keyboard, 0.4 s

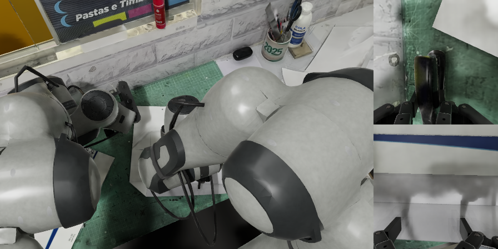R -11 987 296, 0 98 -21, 100 0 0, 88. L -260 977 520, -17 90 40, 37 43 -82, 33. Camera 1019, 0 89 45, 100 0 0

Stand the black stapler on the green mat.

R> f18 s12 L> f7 z25
